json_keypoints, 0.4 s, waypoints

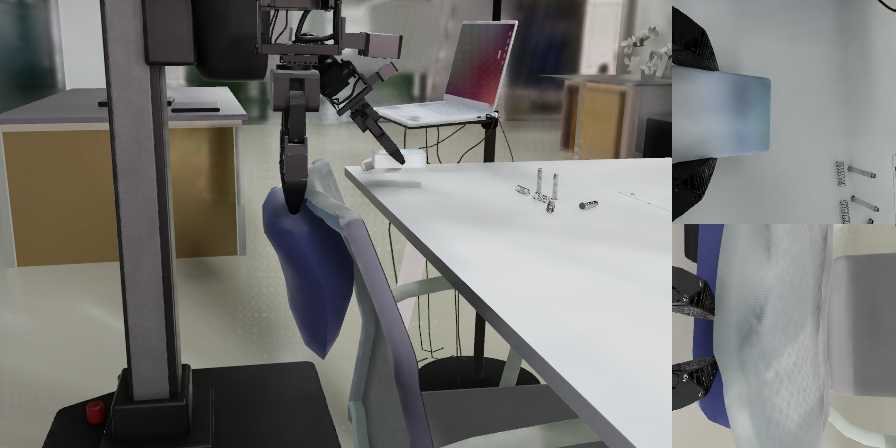R 40 -525 140, -3 1 -100, -2 -100 -1, 38. L 387 267 59, 64 -8 -76, -12 -99 0, 75. Camera -51 -1402 333, 16 96 -24, 99 -16 0
{"right": {"points": [42.8, -526.0, 260.3, 40.1, -496.4, 140.5, 39.1, -554.0, 140.2]}, "left": {"points": [310.1, 276.8, 150.6, 381.6, 220.5, 59.3, 392.8, 314.4, 59.1]}}

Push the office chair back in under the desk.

{"right": {"points": [126.4, -532.5, 262.6, 126.7, -504.5, 142.6, 126.5, -560.9, 142.7]}, "left": {"points": [312.2, 338.7, 129.8, 390.5, 313.9, 38.1, 388.7, 368.4, 38.0]}}
